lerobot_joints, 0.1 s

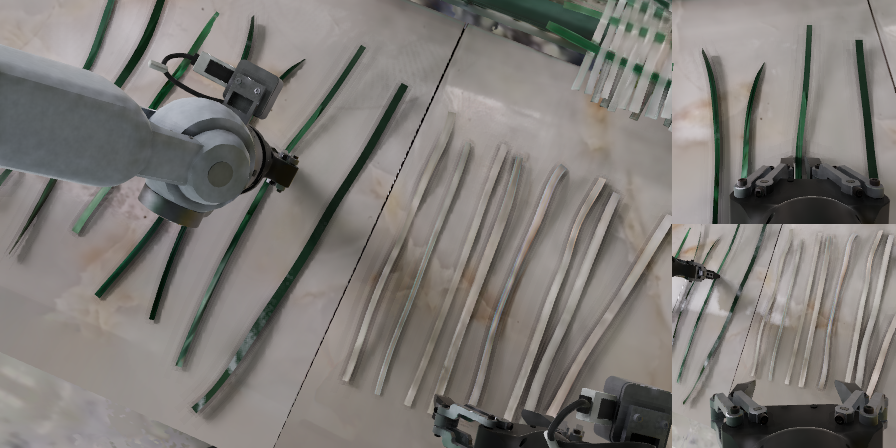R joints -2 13 -63 140 120 -22 43, 282 -128 157, 29 34 -90, 23 -93 -28, 89. L joints -21 -50 97 -98 -127 7 -42, 489 168 10, 39 -5 -92, -14 -99 0, 14. Camera 173 -28 956, 27 11 -96, 37 -93 0
{"right_j1.pos": -1.9, "right_j2.pos": 13.4, "right_j3.pos": -62.5, "right_j4.pos": 140.1, "right_j5.pos": 120.5, "right_j6.pos": -21.8, "right_j7.pos": 42.9, "right_grip.pos": 99, "left_j1.pos": -21.5, "left_j2.pos": -50.0, "left_j3.pos": 97.5, "left_j4.pos": -97.7, "left_j5.pos": -126.5, "left_j6.pos": 7.0, "left_j7.pos": -42.1, "left_grip.pos": 16}

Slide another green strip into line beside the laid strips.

{"right_j1.pos": -1.9, "right_j2.pos": 13.4, "right_j3.pos": -62.5, "right_j4.pos": 140.1, "right_j5.pos": 120.5, "right_j6.pos": -21.8, "right_j7.pos": 42.9, "right_grip.pos": 99, "left_j1.pos": -21.5, "left_j2.pos": -50.0, "left_j3.pos": 97.5, "left_j4.pos": -97.7, "left_j5.pos": -126.6, "left_j6.pos": 6.9, "left_j7.pos": -42.0, "left_grip.pos": 23}
